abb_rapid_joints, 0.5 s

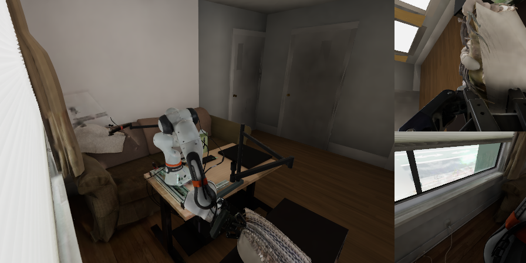R joints 64 36 16 -118 117 136 89, -13 678 373, -55 74 -39, 50 -8 -86, 30. Camera 614 1090 1161, -57 -75 -35, -79 61 0
MoveAbsJ [64.2,36.5,16.3,-118.1,116.8,135.7,89.1], vmax, fine, tool0;
g_MoveTo 29.8;

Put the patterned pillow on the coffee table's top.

MoveAbsJ [61.2,44.7,12.4,-113.0,107.6,132.0,96.1], vmax, fine, tool0;
g_MoveTo 4.4;
